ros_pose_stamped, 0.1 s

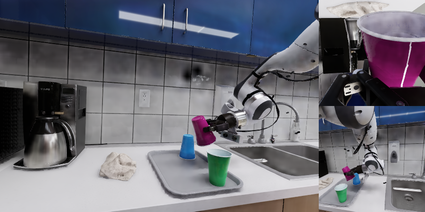R 554 67 190, 1 97 -24, -100 1 0, 72. Camera -61 439 311, 96 -28 -4, -27 -96 5
pose: {position: {x: 0.5542, y: 0.0667, z: 0.1902}, orientation: {x: -0.553, y: 0.559, z: 0.432, w: 0.441}}
gripper: {position: 0.0724}

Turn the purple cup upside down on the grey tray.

pose: {position: {x: 0.5555, y: 0.0662, z: 0.1916}, orientation: {x: -0.552, y: 0.558, z: 0.436, w: 0.440}}
gripper: {position: 0.0726}
